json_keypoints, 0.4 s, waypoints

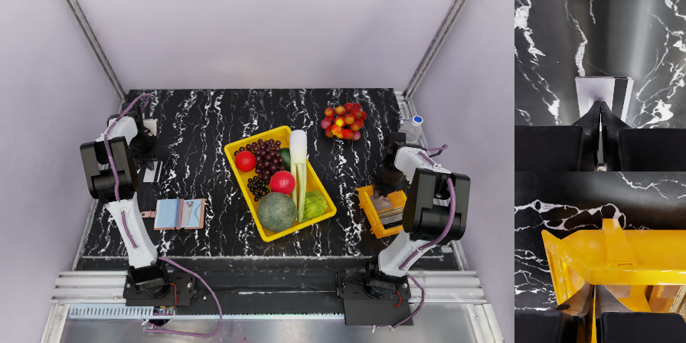R 281 -371 32, 4 -27 -96, -96 -27 4, 0. L 406 401 17, 18 0 -98, 0 -100 0, 0. Camera -172 14 963, 50 1 -86, 0 -100 -1
{"right": {"points": [276.2, -337.9, 147.0, 290.2, -367.8, 31.2, 271.0, -373.2, 32.0]}, "left": {"points": [384.4, 400.3, 135.4, 405.8, 390.8, 17.3, 405.8, 410.8, 17.4]}}

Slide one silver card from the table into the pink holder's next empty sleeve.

{"right": {"points": [267.8, -340.2, 133.5, 280.8, -367.1, 16.8, 261.5, -372.4, 17.6]}, "left": {"points": [370.6, 397.7, 129.4, 391.0, 387.8, 11.1, 390.9, 407.8, 11.1]}}
